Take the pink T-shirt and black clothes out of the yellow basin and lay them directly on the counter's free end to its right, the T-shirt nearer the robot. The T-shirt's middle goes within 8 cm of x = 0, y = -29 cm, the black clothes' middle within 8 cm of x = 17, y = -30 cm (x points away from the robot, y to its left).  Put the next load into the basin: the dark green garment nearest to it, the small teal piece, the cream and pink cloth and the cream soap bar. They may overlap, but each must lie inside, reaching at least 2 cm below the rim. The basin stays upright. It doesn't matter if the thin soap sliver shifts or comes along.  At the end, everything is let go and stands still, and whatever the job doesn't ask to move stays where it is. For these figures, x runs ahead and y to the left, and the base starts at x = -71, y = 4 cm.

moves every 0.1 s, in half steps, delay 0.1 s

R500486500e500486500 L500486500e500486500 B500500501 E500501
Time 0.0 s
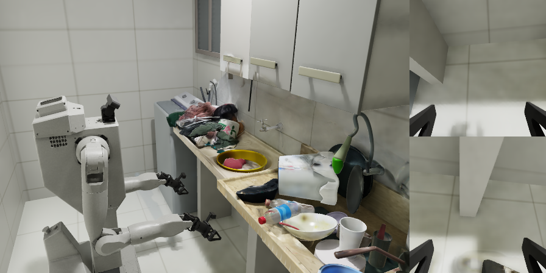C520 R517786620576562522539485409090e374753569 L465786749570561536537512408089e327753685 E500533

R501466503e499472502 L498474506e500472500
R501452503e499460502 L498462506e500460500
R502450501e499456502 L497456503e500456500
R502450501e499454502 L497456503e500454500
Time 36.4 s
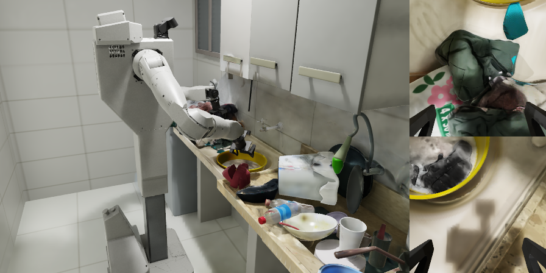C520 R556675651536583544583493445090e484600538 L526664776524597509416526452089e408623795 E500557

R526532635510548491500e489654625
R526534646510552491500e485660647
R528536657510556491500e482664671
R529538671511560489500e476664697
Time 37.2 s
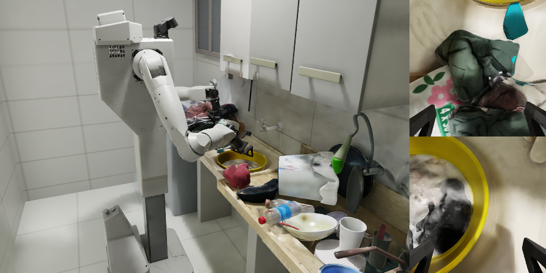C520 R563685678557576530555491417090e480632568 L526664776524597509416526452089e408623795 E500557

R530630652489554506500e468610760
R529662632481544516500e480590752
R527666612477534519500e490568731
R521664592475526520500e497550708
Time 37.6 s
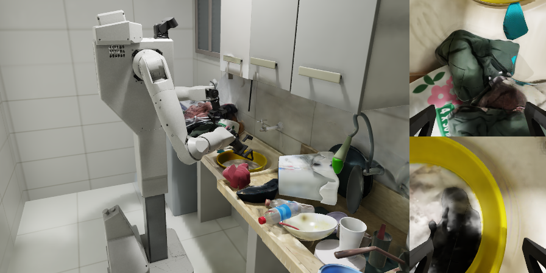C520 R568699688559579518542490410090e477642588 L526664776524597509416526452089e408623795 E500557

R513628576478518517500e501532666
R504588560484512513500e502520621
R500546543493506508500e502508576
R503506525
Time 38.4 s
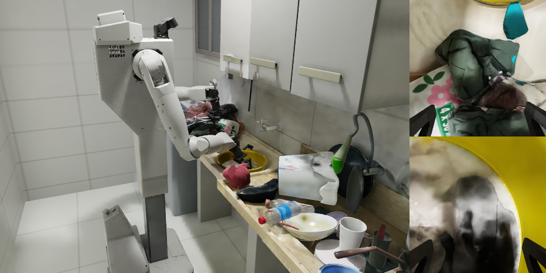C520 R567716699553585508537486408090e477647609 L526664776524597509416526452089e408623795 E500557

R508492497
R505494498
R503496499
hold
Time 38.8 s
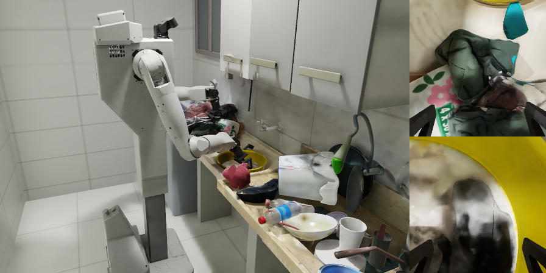C520 R568715699553584508536485408090e477647609 L526664776524597509416526452089e408623795 E500557

hold
R504502500497500501500
R506508500
R508508501496500500500
R509506504495500502500
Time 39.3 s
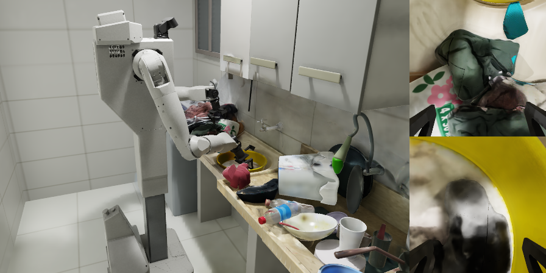C520 R571717697553584505535483408090e478647609 L526664776524597509416526452089e408623795 E500557

R507508505
R505508509497500501500
R504510506495500502500e497500523
R504510506e497500523
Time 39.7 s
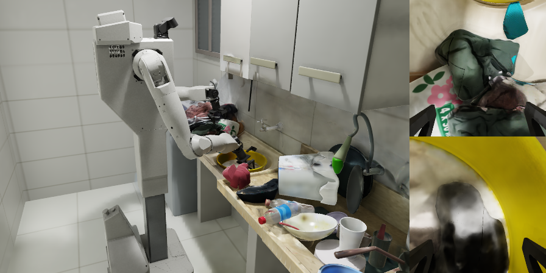C520 R573719696553585501536479409090e480646612 L526664776524597509416526452089e408623795 E500557

R500510511
R499512508
R503512503
R500512504
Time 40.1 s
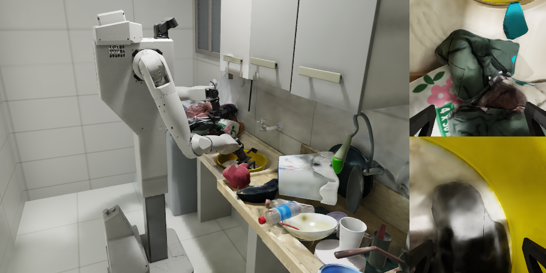C520 R573722696552585501535479409090e480647614 L526664776524597509416526452089e408623795 E500557

R500512506
R500510506
R498512506
R494516504
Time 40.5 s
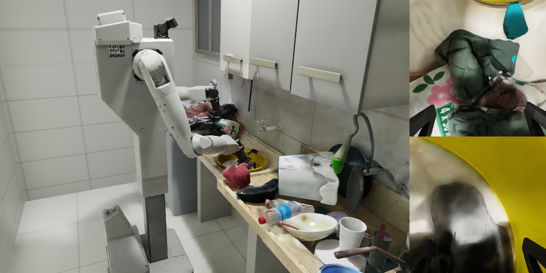C520 R574723697552585501535480409090e481646616 L526664776524597509416526452089e408623795 E500557

R495520502497500501500
R495516502
R492518503
R493520501e488502515
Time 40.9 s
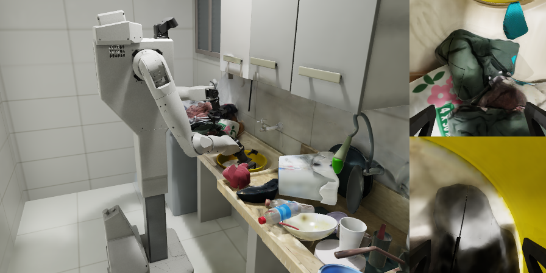C520 R575725699553585501535479409090e481646618 L526664776524597509416526452089e408623795 E500557

R491520501497500501500e486502518
R487526495
R486526497496500500500
R487530495
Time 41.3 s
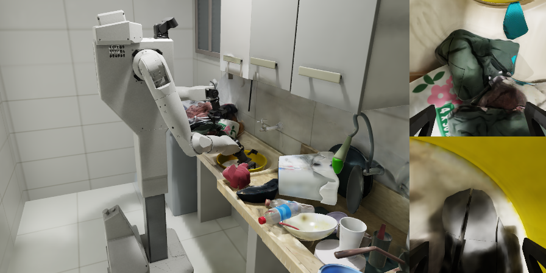C520 R575726702554584502535479409090e480647621 L526664776524597509416526452089e408623795 E500557

R500500500500500500500
R500500500
R499504497
R496506499
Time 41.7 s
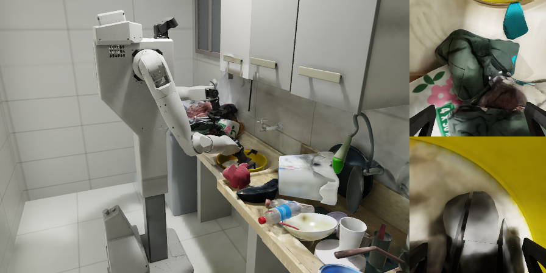C520 R575726703555584502535479409090e480646622 L526664776524597509416526452089e408623795 E500557

R495506496
R495504496
R495504496
R489482496
R483462495
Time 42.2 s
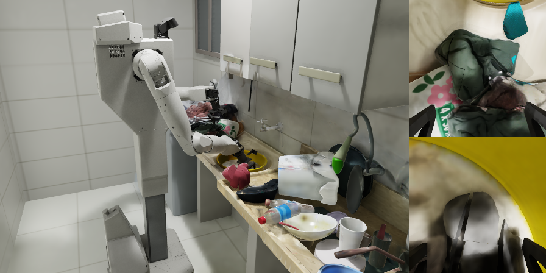C520 R575726702555584501535478409090e480647622 L526664776524597509416526452089e408623795 E500557

R490466494501512507500
R503476497506522513500
R511482500504522512500
R510480508504518510500
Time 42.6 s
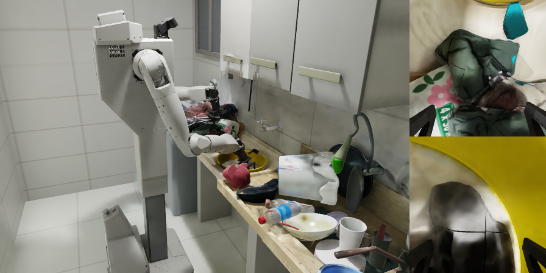C520 R575722697549587495525480405090e478647623 L526664776524597509416526452089e408623795 E500557

R506484513504510506500e491498533
R504486510e493498519
R498492510
R496494509
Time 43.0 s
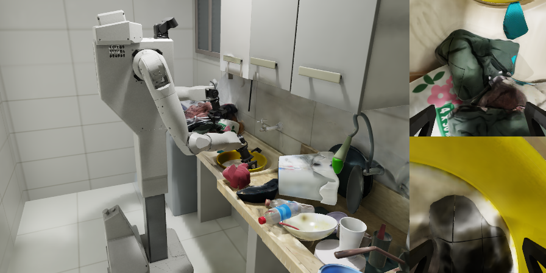C520 R577720698546588493520482404090e477647627 L526664776524597509416526452089e408623795 E500557

R499492508
R497492507
R499492508
R498496506
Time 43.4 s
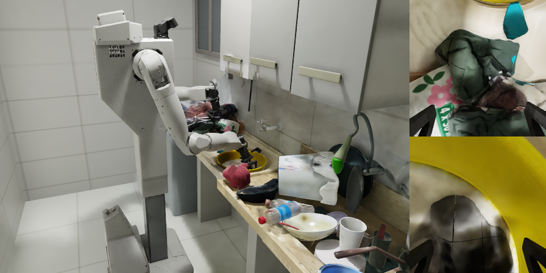C520 R577720698546588493520482404090e477647627 L526664776524597509416526452089e408623795 E500557

R499496504
R499496502
R500496500
R501496498
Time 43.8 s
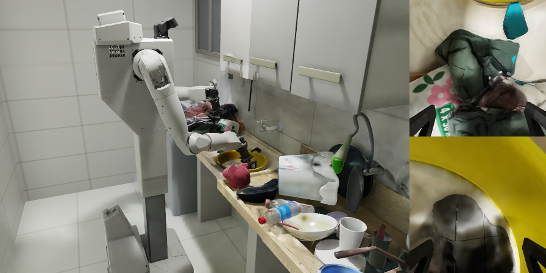C520 R577720699546588494520482404090e477647627 L526664776524597509416526452089e408623795 E500557

R502496501
hold
hold
hold
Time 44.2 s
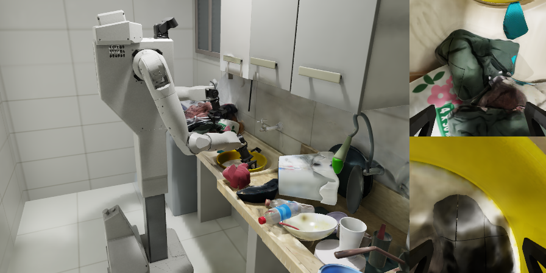C520 R577720699546589494521483404090e477647627 L526664776524597509416526452089e408623795 E500557

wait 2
R500504500
R499510502
R499512504
R500512504
R502512505
R504506506
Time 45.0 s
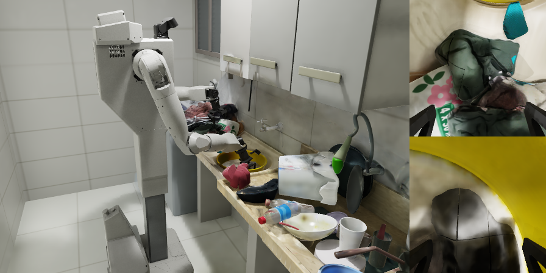C520 R575725699545589494521483404090e477647628 L526664776524597509416526452089e408623795 E500557

R502506505500498500500
R500508504e490500513
R501510503502500501500e490500513
R496512505
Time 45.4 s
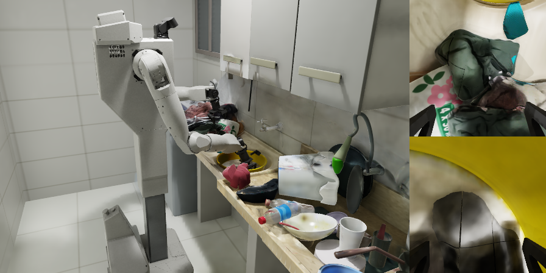C520 R577725700546589494521483404090e477647630 L526664776524597509416526452089e408623795 E500557

R496514505
R497512501502498501500
R496510505
R497510503504500501500
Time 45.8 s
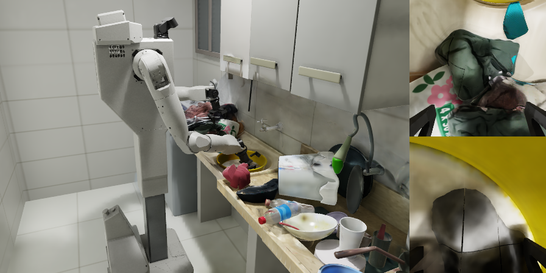C520 R576729701545589496522485404090e477647631 L526664776524597509416526452089e408623795 E500557

R498512506
R499514504503500503500
R495514507
R496508511504498501500
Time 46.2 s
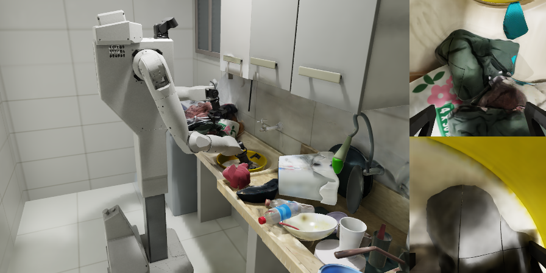C520 R575732700544590497522486403090e477647631 L526664776524597509416526452089e408623795 E500557

R495508513506498502500
R493510512506498502500e494498510
R494512509506498502500e494498510
R492512514506498502500
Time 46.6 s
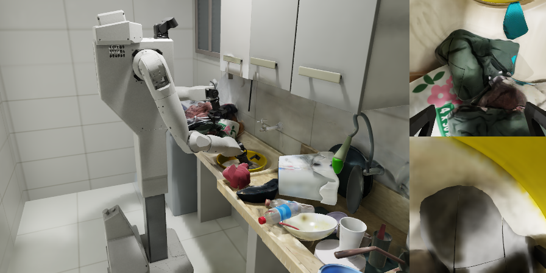C520 R575733702543590501523490403090e477647632 L526664776524597509416526452089e408623795 E500557

R494512510506498502500
R494510509
R495504507
R498500506
